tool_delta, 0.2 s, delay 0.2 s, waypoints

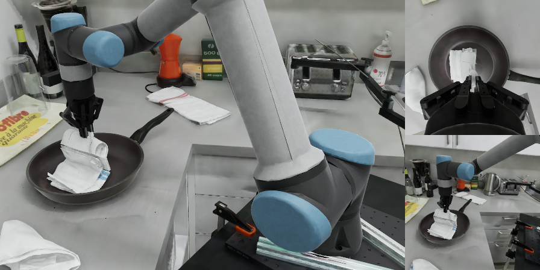R -313 471 868, 0 100 0, 54 0 84, 9. Camera 613, 0 49 87, 100 0 0

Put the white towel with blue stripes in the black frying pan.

R499533533500499500491
